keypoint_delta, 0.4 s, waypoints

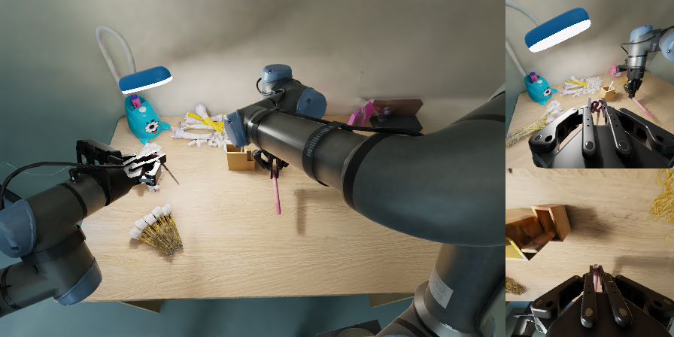R 74 699 434, 4 93 -37, 100 -1 7, 13. L -228 528 372, 42 46 78, 90 -11 -43, 22. Camera 775, 1 84 54, 100 -1 0

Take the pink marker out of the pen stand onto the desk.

R516535500508485470482485466 L500500500480502509520498490
